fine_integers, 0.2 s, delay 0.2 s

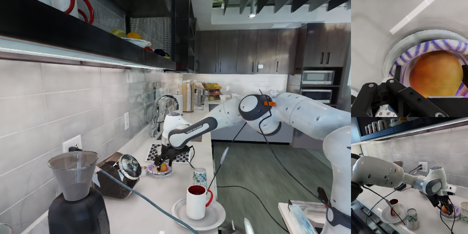R 688 -470 37, 19 -15 -97, 60 80 0, 82. Camera 396 632 575, 20 -96 -20, -98 -20 0
68786,-47018,3697,9122,27620,-1181,8235

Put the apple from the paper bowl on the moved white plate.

69510,-47167,3752,8929,27508,-1147,8235
